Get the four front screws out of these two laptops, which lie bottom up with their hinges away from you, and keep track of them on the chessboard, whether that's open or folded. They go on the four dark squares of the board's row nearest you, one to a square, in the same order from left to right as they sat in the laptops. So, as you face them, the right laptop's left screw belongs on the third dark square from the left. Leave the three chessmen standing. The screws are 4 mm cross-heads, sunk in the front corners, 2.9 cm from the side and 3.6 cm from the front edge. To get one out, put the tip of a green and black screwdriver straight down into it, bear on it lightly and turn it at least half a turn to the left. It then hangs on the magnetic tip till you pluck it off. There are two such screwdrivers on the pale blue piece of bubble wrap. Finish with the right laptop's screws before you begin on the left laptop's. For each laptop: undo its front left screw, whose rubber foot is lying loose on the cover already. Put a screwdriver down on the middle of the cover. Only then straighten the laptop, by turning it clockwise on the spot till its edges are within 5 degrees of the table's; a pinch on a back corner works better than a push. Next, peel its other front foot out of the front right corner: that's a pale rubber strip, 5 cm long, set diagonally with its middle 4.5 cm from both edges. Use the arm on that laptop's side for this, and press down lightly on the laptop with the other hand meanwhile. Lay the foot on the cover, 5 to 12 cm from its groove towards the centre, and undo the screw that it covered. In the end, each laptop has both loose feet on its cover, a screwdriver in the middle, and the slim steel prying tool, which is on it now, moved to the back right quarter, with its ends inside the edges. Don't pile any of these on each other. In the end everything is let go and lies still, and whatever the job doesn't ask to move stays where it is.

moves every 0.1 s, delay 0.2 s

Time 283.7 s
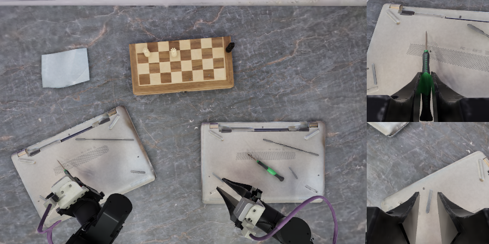C592 R518667204418531548548493587026 L425667204434549557574530560012

R423479499508512514500 L476479452441525493490
R420473502510514517500 L479480452444526488490
R417469503511515519500 L481480452446527484490
R418474499510516520500 L483484454449528479490
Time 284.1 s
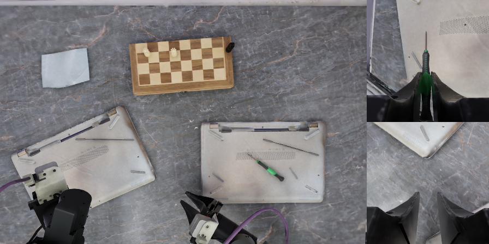C592 R494671194416528546547494588026 L415659195444576533583550526012

R419478497508516520500 L485489457450528476490
R422485495506515519500 L488498462454527473490
R426491493505514518500 L490503467458525471490
R442492494504511515500 L493508474468519474490
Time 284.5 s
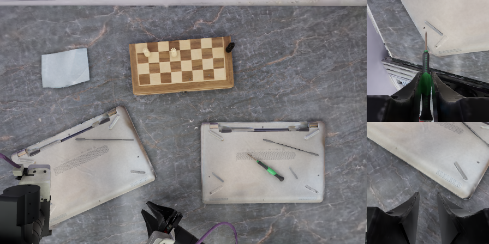C592 R467671187416517552551493586026 L407654186463593503592537489012

R456494494502508512500 L494509481476514478490
R477490500501506509500 L499508488487508485490
R487485504501505509500 L501507493493503491490
R493486505501505508500 L504504494497501494490
